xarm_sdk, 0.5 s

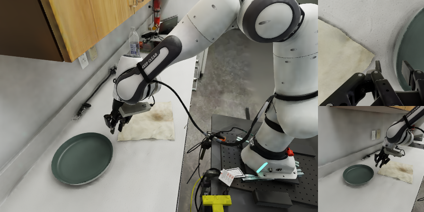R 645 66 273, 21 29 -93, 53 77 36, 36. Camera 341 520 870, 17 -73 -66, -97 -23 0
arm.set_servo_cartesian([644.9, 66.3, 272.9, 158.6, 0.5, 145.3])
arm.set_gripper_position(354)

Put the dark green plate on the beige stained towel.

arm.set_servo_cartesian([677.3, 73.1, 261.2, 157.4, -0.1, 145.7])
arm.set_gripper_position(347)
